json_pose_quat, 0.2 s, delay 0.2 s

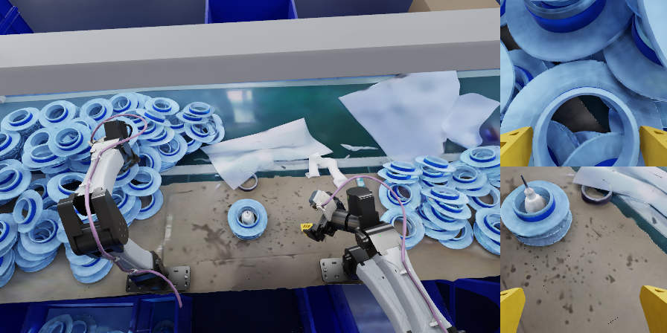R 156 -184 129, 44 65 -62, 82 -57 0, 89. L 353 458 138, 23 51 -83, 76 -63 -18, 78. Camera -117 0 956, 48 0 -88, -5 -100 -2
{"right": {"position": [0.156, -0.184, 0.129], "rotation": [0.203, -0.797, -0.419, -0.386], "gripper": 0.089}, "left": {"position": [0.353, 0.458, 0.138], "rotation": [0.198, -0.874, -0.385, -0.219], "gripper": 0.078}}

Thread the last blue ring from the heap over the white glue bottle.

{"right": {"rotation": [0.204, -0.796, -0.420, -0.385]}, "left": {"position": [0.321, 0.417, 0.187], "rotation": [0.202, -0.872, -0.392, -0.212], "gripper": 0.067}}
